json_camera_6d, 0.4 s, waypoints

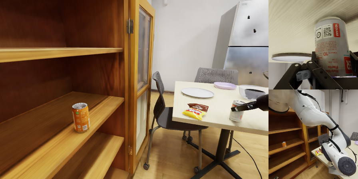R 566 105 722, -32 32 89, -92 12 -38, 58. Camera 385, 0 -95 -30
{"arm": {"position": [0.566, 0.105, 0.722], "rotation": [0.225, 0.940, -0.257, -0.919, 0.117, -0.376], "gripper": 0.058}}

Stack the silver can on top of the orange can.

{"arm": {"position": [0.567, 0.104, 0.720], "rotation": [0.225, 0.940, -0.257, -0.919, 0.117, -0.376], "gripper": 0.018}}
